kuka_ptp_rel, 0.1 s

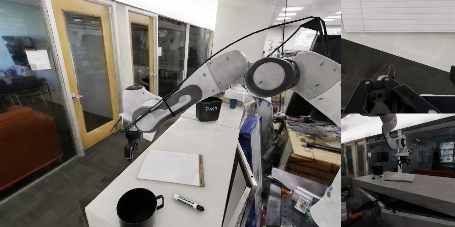R joints -1 58 18 -68 -22 130 -5, 773 147 57, 11 0 -99, -42 90 -5, 80. Camera 275 600 565, 49 -77 -40, -84 -55 3

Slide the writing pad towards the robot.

PTP_REL {A1 0.14, A2 0.79, A3 -0.01, A4 1.09, A5 0.02, A6 -0.32, A7 -0.29}
GRIP(79.7)
